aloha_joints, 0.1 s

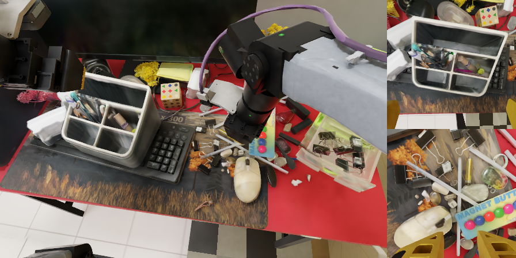R joints 34 105 89 -61 -1 -33, 324 -28 129, 16 14 -98, 91 -39 10, 25. L joints 13 78 98 -83 6 12, 279 298 302, 45 -1 -89, 0 -100 1, 93. Camera 56 -1 558, 50 15 -85, 15 -98 -8
[0.232, 1.363, 1.702, -1.451, 0.113, 0.208, 1.00, 0.591, 1.841, 1.552, -1.068, -0.022, -0.580, 0.27]

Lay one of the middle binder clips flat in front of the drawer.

[0.232, 1.363, 1.702, -1.451, 0.113, 0.208, 1.00, 0.643, 1.992, 1.683, -1.090, -0.016, -0.767, 0.26]
